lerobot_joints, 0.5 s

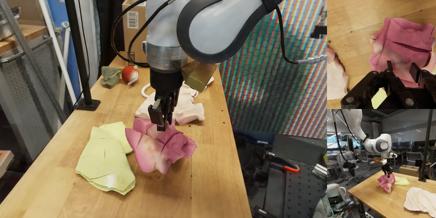R joints 7 2 6 -134 0 136 9, 494 117 141, -2 1 -100, -8 100 1, 34. Camera 296 519 496, 37 -74 -56, -88 -47 4
{"j1.pos": 6.8, "j2.pos": 2.5, "j3.pos": 6.5, "j4.pos": -133.6, "j5.pos": 0.1, "j6.pos": 135.8, "j7.pos": 8.6, "grip.pos": 41}

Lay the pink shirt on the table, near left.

{"j1.pos": 11.5, "j2.pos": -5.6, "j3.pos": 11.1, "j4.pos": -143.3, "j5.pos": 1.1, "j6.pos": 138.2, "j7.pos": 10.9, "grip.pos": 0}
